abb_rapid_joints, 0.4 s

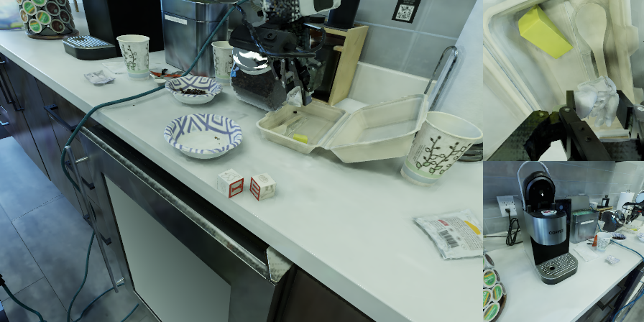R joints -24 47 -8 -70 11 138 -25, 743 -404 81, 33 -14 -93, 20 98 -8, 44. Camera 218 -685 302, 64 52 -57, 67 -74 7
MoveAbsJ [-23.7,47.1,-7.8,-69.7,11.2,138.5,-24.7], vmax, fine, tool0;
g_MoveTo 43.6;

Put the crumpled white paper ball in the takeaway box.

MoveAbsJ [-26.0,56.0,-5.8,-59.6,12.5,138.2,-26.9], vmax, fine, tool0;
g_MoveTo 3.6;
